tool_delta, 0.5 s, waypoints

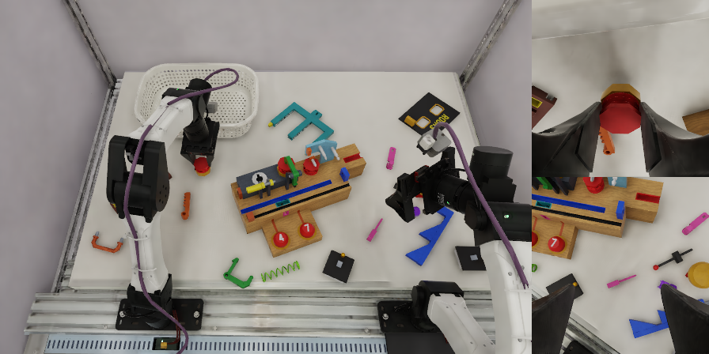R 288 725 391, -47 57 67, 84 6 54, 91. L -182 905 584, 2 98 18, 99 0 -11, 39. Camera 958, -1 86 50, 100 1 0

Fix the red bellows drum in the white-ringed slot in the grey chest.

R500500500500500500500 L408563428450468465486
